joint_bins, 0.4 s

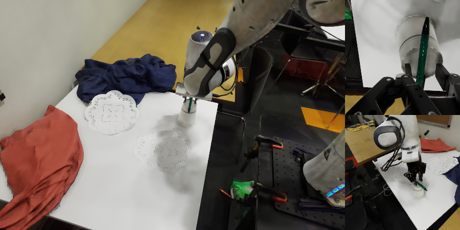R joints 11 38 -30 -128 20 166 51, 503 -255 127, 3 -26 -97, 99 11 0, 40. Camera 409 514 747, 16 -71 -68, -95 -29 9

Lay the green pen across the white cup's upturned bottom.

147 112 110 120 121 117 133 126
